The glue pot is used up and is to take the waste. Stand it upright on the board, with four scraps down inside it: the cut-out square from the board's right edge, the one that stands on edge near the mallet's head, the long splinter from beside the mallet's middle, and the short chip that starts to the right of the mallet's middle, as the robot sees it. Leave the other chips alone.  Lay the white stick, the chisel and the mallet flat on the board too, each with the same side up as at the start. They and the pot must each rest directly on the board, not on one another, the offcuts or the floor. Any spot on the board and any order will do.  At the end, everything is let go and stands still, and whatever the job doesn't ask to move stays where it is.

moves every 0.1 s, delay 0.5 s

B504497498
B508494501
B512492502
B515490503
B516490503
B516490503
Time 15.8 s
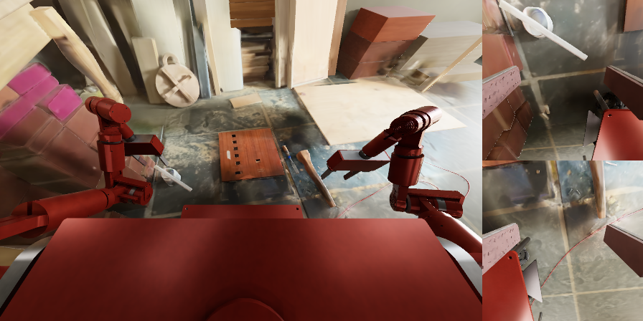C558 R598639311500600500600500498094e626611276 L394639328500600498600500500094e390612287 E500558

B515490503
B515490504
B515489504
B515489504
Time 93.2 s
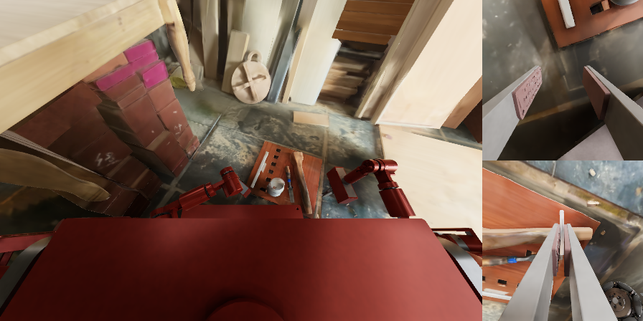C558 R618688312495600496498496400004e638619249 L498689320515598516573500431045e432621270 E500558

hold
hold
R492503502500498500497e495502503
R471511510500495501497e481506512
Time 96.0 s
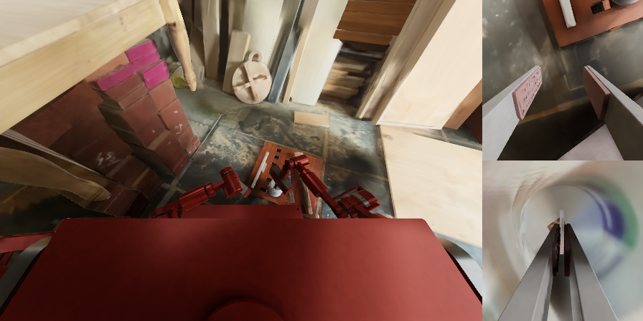C558 R558716331501600500545499411004e590622274 L498689320515598516572500431045e432621270 E500558

R500492500500500500523
R500495500500500500511
hold
hold
hold
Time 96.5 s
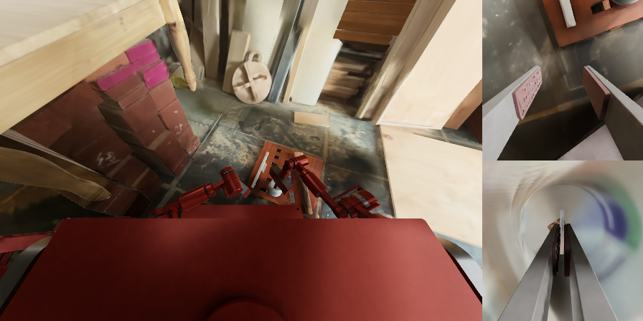C558 R558716331501600500546500411009e590622274 L498689320515598516572500431045e432621270 E500558

R499493501e501499501
R498475502e504499502
R498458502e507499502
R499450501e507498503
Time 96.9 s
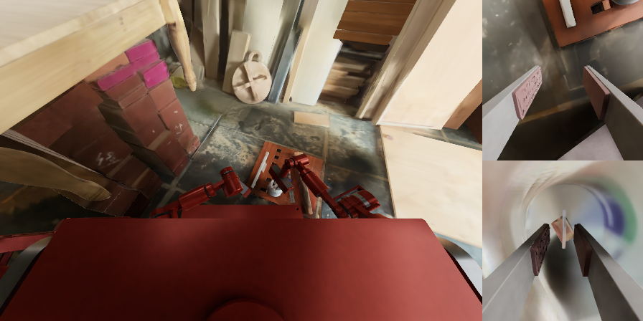C558 R557714332501600500546500411026e590622274 L498689320515598516572500431045e432621270 E500558

R502453498e507498503
R504470497e505499502
R502489499e502499501
R500498500
hold
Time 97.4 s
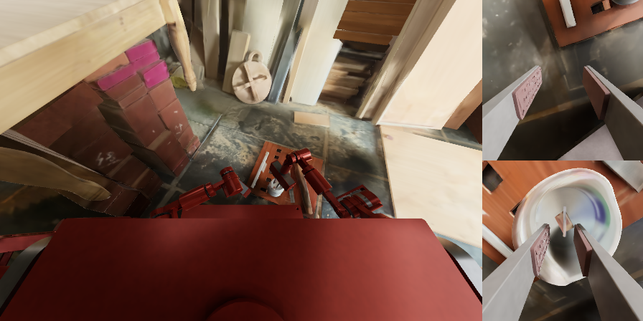C558 R556702332501600500546500411026e592622275 L498689320515598516572500431045e432621270 E500558

hold
hold
R511499501500505500500e506500500
R538498504499517500500e523501498
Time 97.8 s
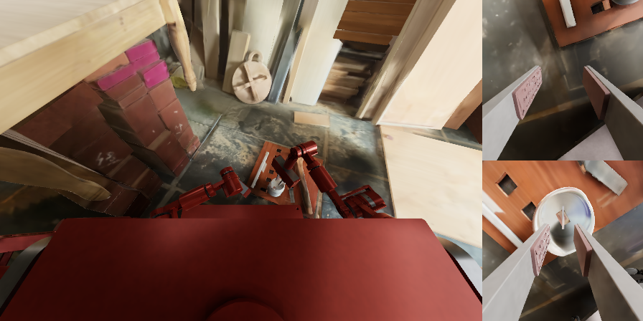C558 R557691331501600500546500411026e594622275 L498689320515598516572500431045e432621270 E500558

R567495505499528500500e540500495
R582490505500533500500e549499490
R576488502500530499500e545497490
R551490500500519499500e530497493
R521495500500507500500e512499496
R504499500
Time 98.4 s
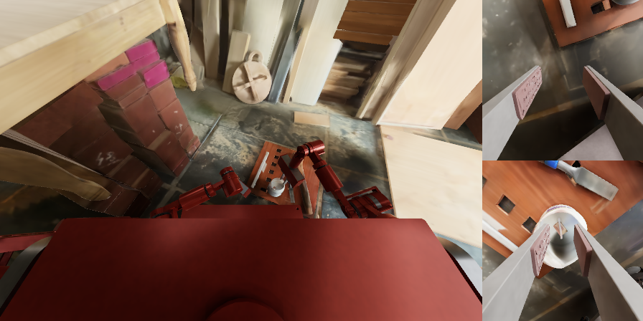C558 R568690332500600500529500404026e600622274 L498689320515598516573500431045e432621270 E500558

hold
hold
hold
R503506496500503501500e503502495
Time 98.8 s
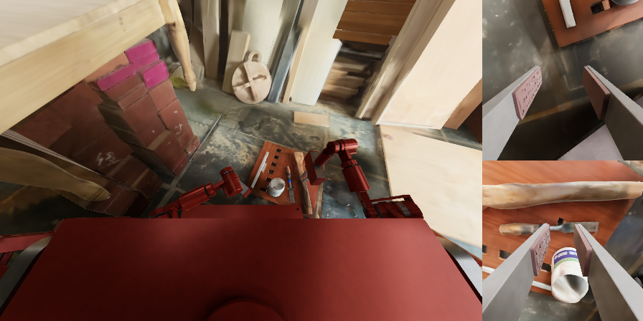C558 R595686333501600500493500400026e616621271 L498689320515598516572500431045e432621270 E500558

R513521484498511503500e510505483
R526538468495522506500e518508469
R540550453493532507500e526508456
R556556441492541506500e532505446
R571554431492547504500e535499438
R584546424493550500500e537491435
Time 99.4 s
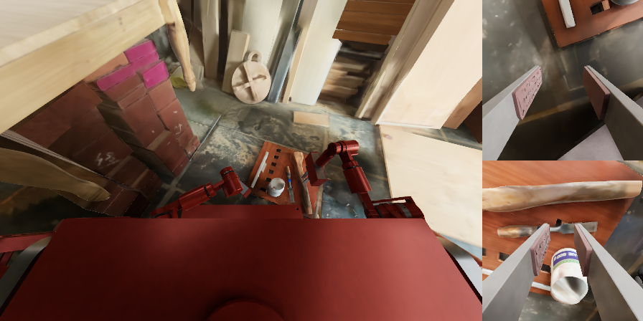C558 R596688331499600499489499401026e618622268 L498689320515598516573500431045e432621270 E500558

R595536421494551496500e536483437
R602522422496549493500e534476442
R599509428498544490500e530472450
R589498441500537489500e525473461
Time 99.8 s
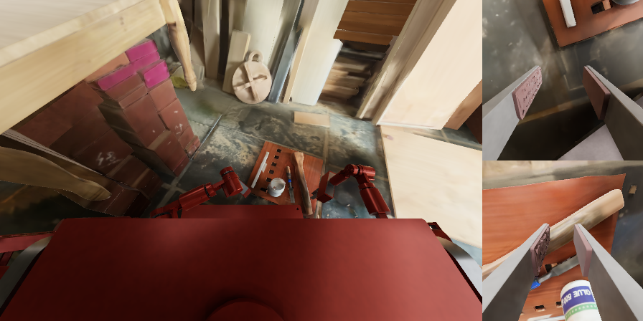C558 R615710310487599493440486421026e629624249 L498689320515598516572500431045e432621270 E500558

R570493454500527491500e518477472
R542493474500515494500e510486485
R516496490500505498500e504494494
R503499498
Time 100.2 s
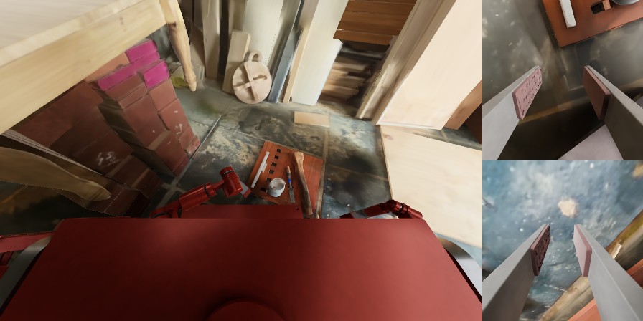C558 R656723277489599496402489485026e643617224 L498689320515598516572500431045e433621270 E500558

hold
hold
hold
R500506500500499500500
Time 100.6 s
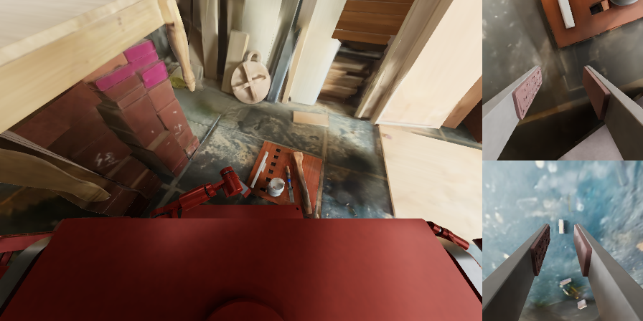C558 R680722265500600498402500519026e650610217 L498690324515598516573500431045e433622273 E500558

R500511500
R500512501500498500500
R500511501
R499509501
R500508500500499500500
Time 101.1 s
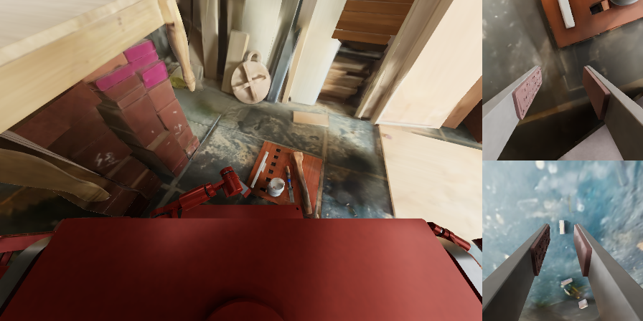C558 R680721261499600499402500520026e650608213 L498689320515598516572500431045e432621270 E500558

R500507500
R500506500
R500506500
R499503500
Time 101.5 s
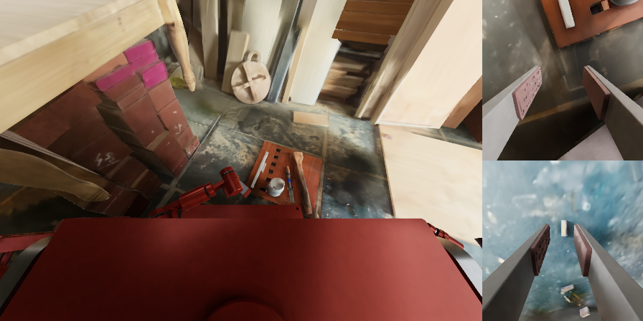C558 R681726261500600499402500518026e649611216 L498689320515598516572500431045e432621270 E500558

R499502500
R500503500
R500502500
R500502500
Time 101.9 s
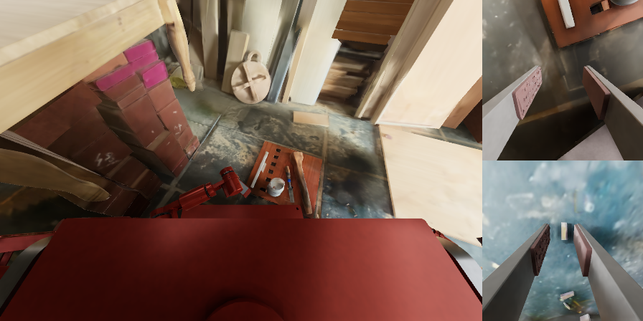C558 R681729261500600499401500517026e648612218 L498689320515598516572500431045e432621270 E500558

hold
hold
R500500500500500500474
R500500500500500500474
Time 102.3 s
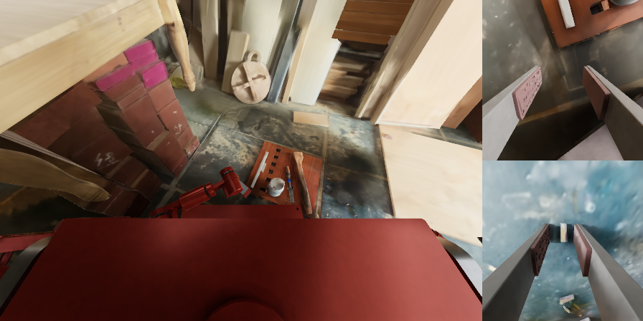C558 R681730261500600499401500517026e647613219 L498689320515598516572500431045e432621270 E500558

R500500500500499500490
R500500500500500500494
R500500500500500500494
R500500500500500500494
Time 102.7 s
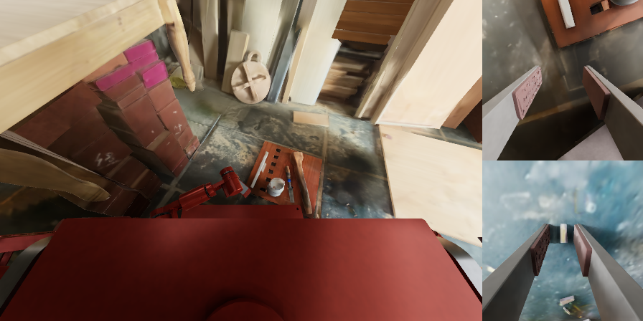C558 R681730261500600499401500517018e647613220 L498689320515598516572500431045e432621270 E500558

R500494500
R500488500
R500486500
R500490499
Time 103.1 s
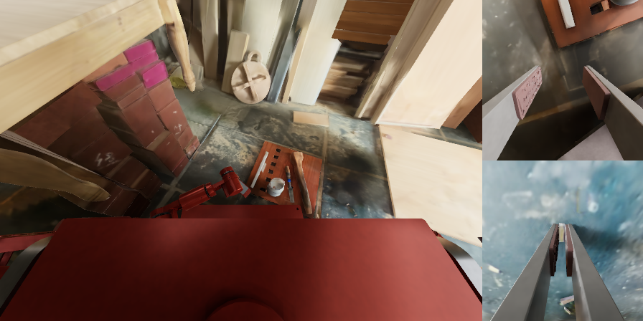C558 R682730261500600499401500516006e647613219 L498689320515598516572500431045e432621270 E500558

R500496499
hold
hold
hold
hold
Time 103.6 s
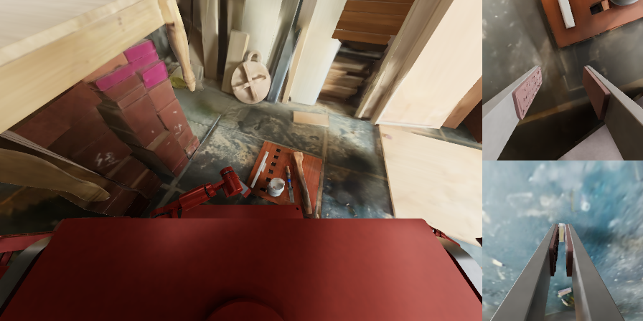C558 R681726261500600499401500516006e648611217 L498689320515598516572500431045e432621270 E500558

R493499506500497501494e499501502
R473498523501491504494e495506508
R450494543501484507494e491512518
R431487557500477509494e487516528
R421476566501472508494e484517536
R420465569502468506494e482516541
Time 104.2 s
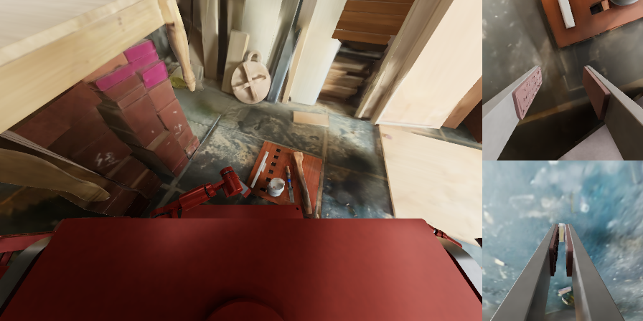C558 R680726261499600499401500516006e648611217 L498689320515598516572500431045e432621270 E500558

R424455566502466503494e480513547
R432446562503467499494e479509549
R443442554504470495494e480505548
R456443546505474493494e482500544
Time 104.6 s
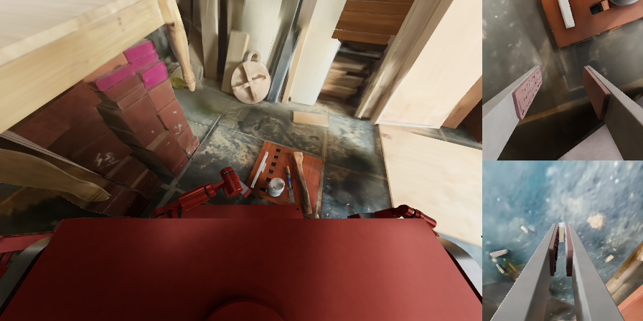C558 R657722285489599498401489488006e644617230 L498690324515598516573500431045e433622273 E500558

R467449537505480493494e484498538
R479460525504486494494e488497528
R488475515503492496494e493497517
R495491506501497498494e497499507
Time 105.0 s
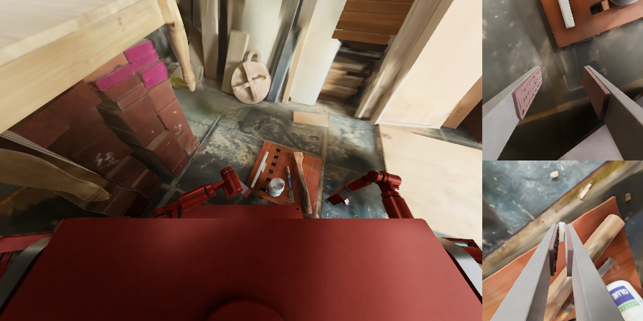C558 R626701309489599495419488442006e636621244 L498689320515598516572500431045e432621270 E500558

R499498501
hold
hold
hold
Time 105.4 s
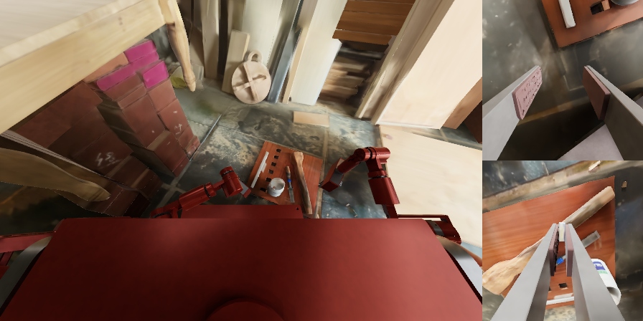C558 R614682322500600499437499422006e630621259 L498689320515598516573500431045e432621270 E500558

R488505503500496501494e493502504
R456515510499487502494e473506514
R419522517498477503494e450507526
R396522518499470502494e434504531
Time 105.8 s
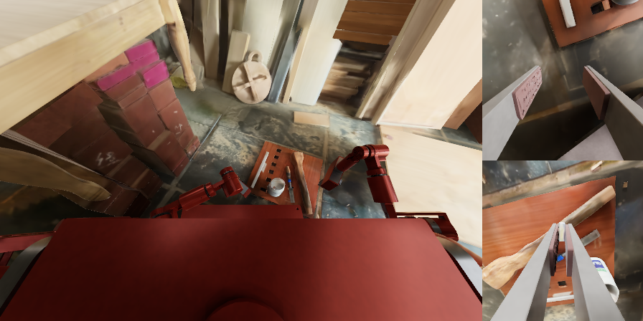C558 R613681323501600499438500421006e628621261 L498689320515598516572500431045e432621270 E500558

R394515515501468500494e431499528
R409506511503471499494e440494521
R443500506503481498494e462494512
R477499502501493499494e484497505
R496500500
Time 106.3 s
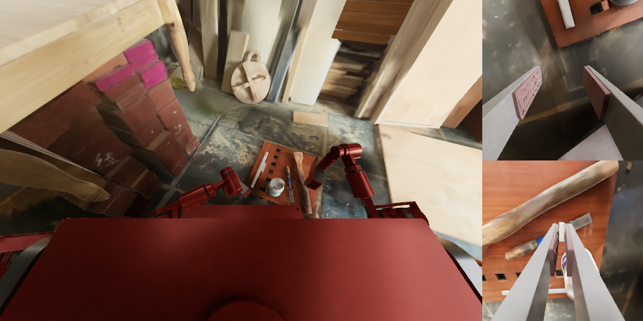C558 R589689331499600497460497408006e615623271 L498690324515598516573500431045e432622273 E500558

hold
hold
hold
R499507501e499500500
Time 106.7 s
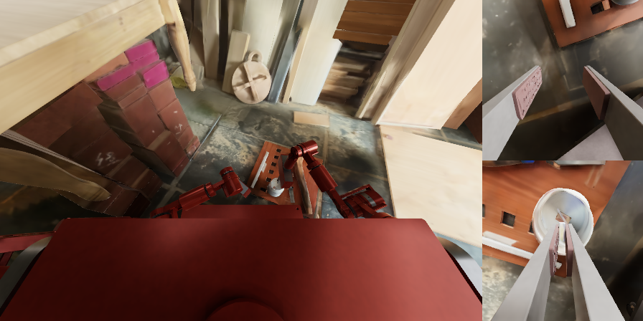C558 R557691331501600500494500400006e594621276 L498689320515598516573500431045e432621270 E500558

R498525503e496501498
R499544502e494502497
R502553498e493502496
R504548496e493502496
R504532496e495501497
R501512498e498500499
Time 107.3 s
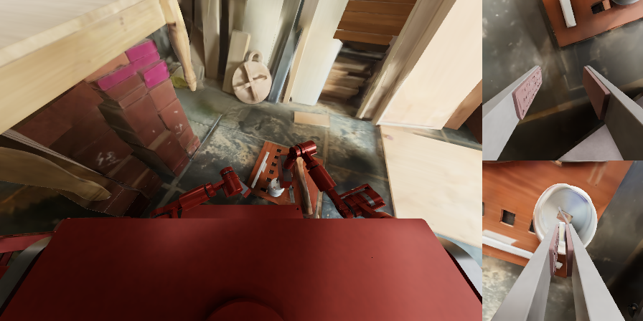C558 R557694332501600500494500400006e593621276 L498689320515598516572500431045e432621270 E500558

R500502499
hold
hold
hold
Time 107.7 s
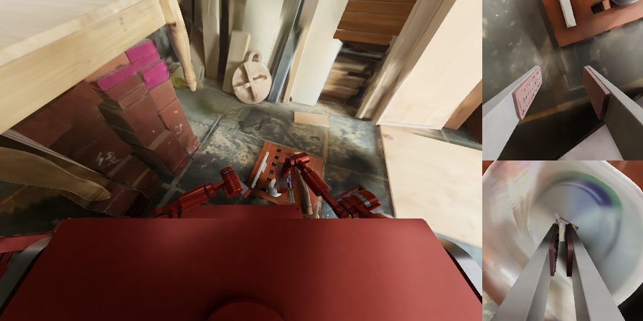C558 R558714332501600500494500400006e590622275 L498689320515598516572500431045e432621270 E500558

hold
R500496500500500500520
R500492500500500500520
R500495500500500500510
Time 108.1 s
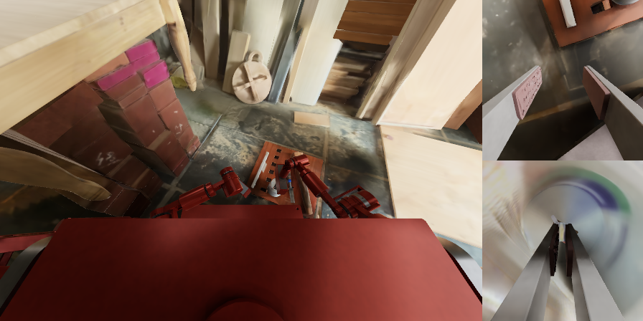C558 R558716331501600500494500400006e590622274 L498689320515598516572500431045e432621270 E500558

hold
hold
hold
R499493501e501500501
R498476503e504499502
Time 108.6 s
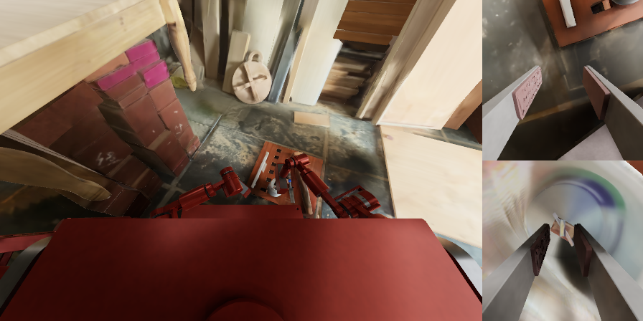C558 R557714331501600500495500400026e590622274 L498689320515598516572500431045e432621270 E500558

R498460502e507499502
R499452501e508499503
R501455499e507498503
R502470499e505499502
R502489500e502500500
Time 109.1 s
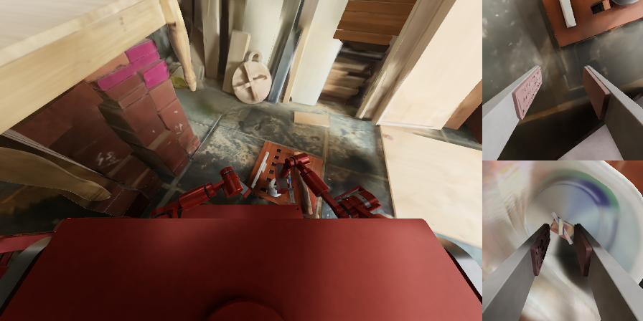C558 R557711331501600500495500400026e591622274 L498689320515598516572500431045e432621270 E500558

hold
hold
hold
hold
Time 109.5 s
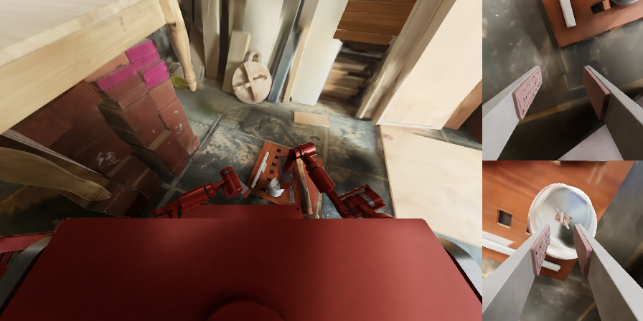C558 R557693331501600500495500400026e593622275 L498689320515598516572500431045e432621270 E500558

R523498503501497498500e513501499
R573493509502492493500e542501495
R607486509502489490500e560498492
R590486504501491491500e551496491
R540494500501497495500e523497495
R507499500
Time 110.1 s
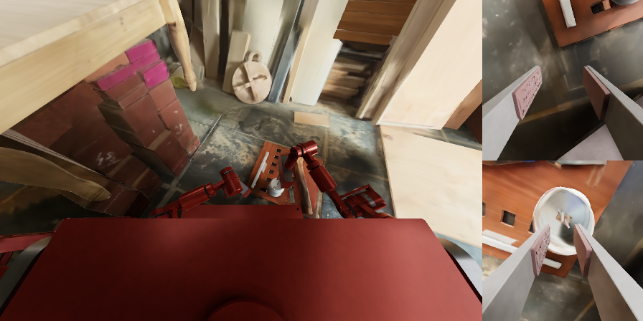C558 R559691332501600500496500400026e596621275 L498689320515598516573500431045e432621270 E500558

hold
hold
hold
R505504499e503500498
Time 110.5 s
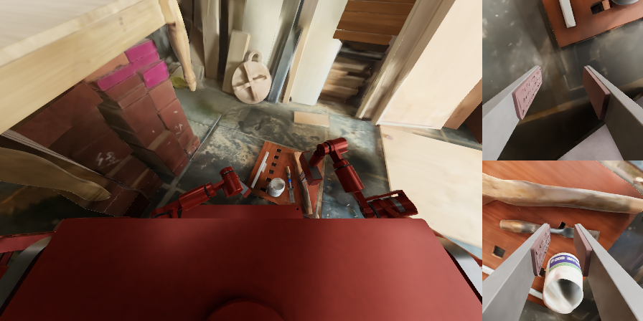C558 R594686334513599503509502400026e614621273 L498689320515598516572500431045e432621270 E500558

R517514498500498500500e510502491
R534528496501496498500e517504481
R551539491502495497500e524505472
R566544485503493495500e530504465
R578546478503492493500e534501460
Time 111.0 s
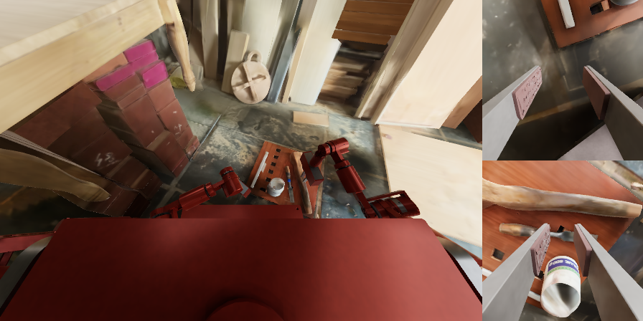C558 R594686334513599504509502400026e615621271 L498689320515598516573500431045e432621270 E500558

R588542472502491491500e534497459
R593534467502490489500e534493459
R591525466502490489500e532489460
R585516464501490488500e528487464
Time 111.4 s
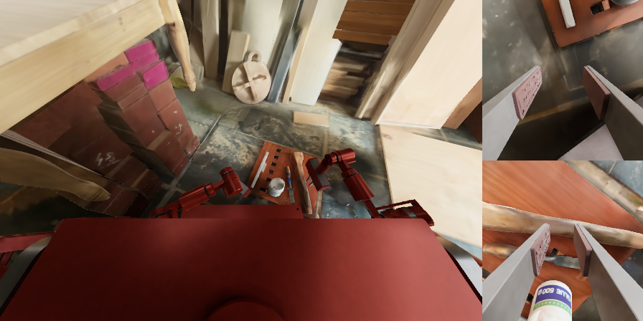C558 R611700331516598507517504402026e623622263 L498689320515598516573500431045e432621270 E500558

R573508468500490489500e523487470
R556502475500492492500e517489478
R533500485500496495500e510493487
R512500494e504497496
